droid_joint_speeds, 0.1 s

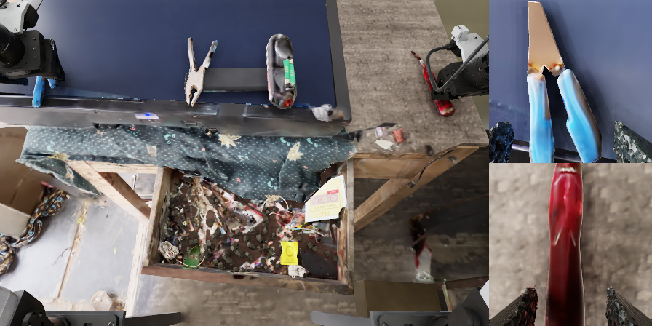R joints -18 131 102 -46 -7 -27, 482 -449 30, 29 3 -96, 16 -99 2, 48. L joints 9 111 96 -57 0 0, 434 386 136, 29 6 -95, 15 -99 -1, 68. Camera 49 5 557, 44 0 -90, 0 -100 0

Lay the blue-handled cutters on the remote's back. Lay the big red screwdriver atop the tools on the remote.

[0.00, 0.05, -0.02, 0.08, 0.00, 0.00, 0.49, 0.00, 0.02, -0.01, 0.03, 0.00, 0.00, 0.27]
